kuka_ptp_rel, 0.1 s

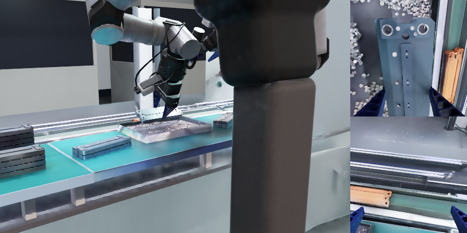R joints -10 -7 -7 -139 -15 86 -93, 436 -221 230, 81 12 -58, 15 -99 0, 103. L joints -63 33 -81 -109 24 81 -98, 373 23 65, 50 -1 -86, 86 0 50, 53. Camera -598 707 298, 77 -60 -21, -61 -79 0

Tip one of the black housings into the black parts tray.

L: PTP_REL {A1 1.62, A2 -1.34, A3 -3.36, A4 0.06, A5 -8.25, A6 2.27, A7 -3.46}
L: GRIP(39.7)
